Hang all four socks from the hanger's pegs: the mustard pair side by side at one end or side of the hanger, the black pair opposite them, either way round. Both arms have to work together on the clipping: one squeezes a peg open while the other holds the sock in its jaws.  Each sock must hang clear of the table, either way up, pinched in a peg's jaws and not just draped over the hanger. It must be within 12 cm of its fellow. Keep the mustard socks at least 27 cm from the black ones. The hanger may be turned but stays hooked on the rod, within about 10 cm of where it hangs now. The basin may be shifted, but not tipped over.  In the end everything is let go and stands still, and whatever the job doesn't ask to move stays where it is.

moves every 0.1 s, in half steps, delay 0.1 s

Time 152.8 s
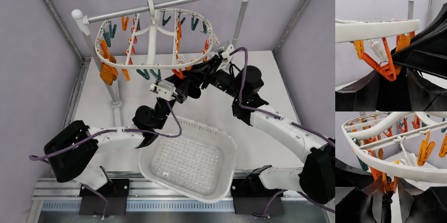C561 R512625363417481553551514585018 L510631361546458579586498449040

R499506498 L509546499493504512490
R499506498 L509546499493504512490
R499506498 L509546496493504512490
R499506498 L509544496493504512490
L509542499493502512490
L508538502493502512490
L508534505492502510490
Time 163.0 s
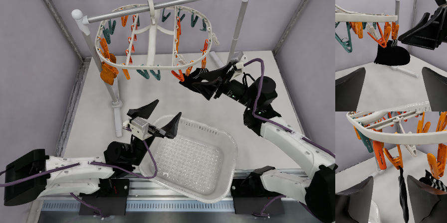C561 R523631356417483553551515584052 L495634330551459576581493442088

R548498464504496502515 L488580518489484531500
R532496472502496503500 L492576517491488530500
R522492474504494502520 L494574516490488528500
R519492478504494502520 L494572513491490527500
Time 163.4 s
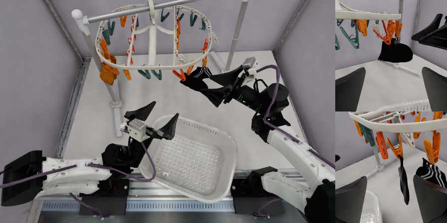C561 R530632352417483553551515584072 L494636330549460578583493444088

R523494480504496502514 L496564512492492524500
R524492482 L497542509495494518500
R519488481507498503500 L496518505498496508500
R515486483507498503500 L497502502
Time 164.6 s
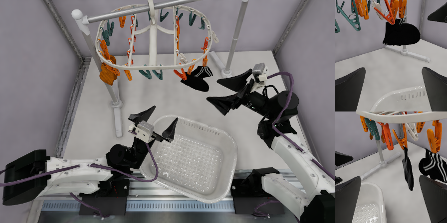C561 R536633347416482551549516586089 L493645332550470581585502448088

R503490501 L499494498
R502492499 L500496500
R500496500
hold
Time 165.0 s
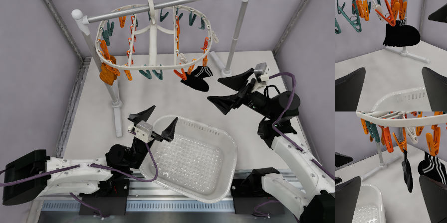C561 R537632347416480551549514586089 L493645332550469581585501448088

hold
hold
hold
hold
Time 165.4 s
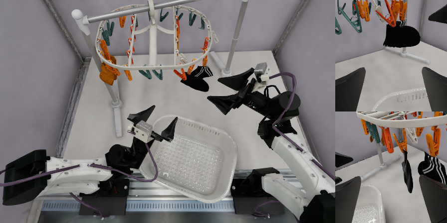C561 R537632347416480551549514586089 L493644332550469581585501448088

hold
hold
hold
hold
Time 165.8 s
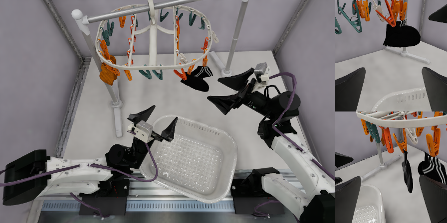C561 R537632347416480551549514586089 L493644332550469581585501448088

hold
hold
hold
hold
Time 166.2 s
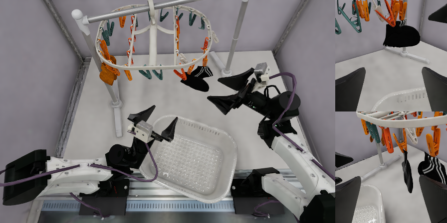C561 R537632347416480551549514586089 L493644332550469581585501448088

hold
hold
hold
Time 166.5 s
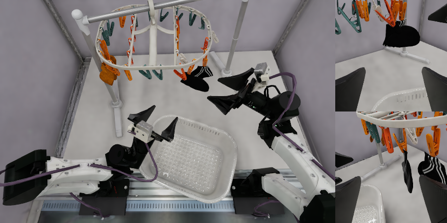C561 R537632347416480551549514586089 L493644332550469581585501448088

hold
hold
hold
hold
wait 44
done
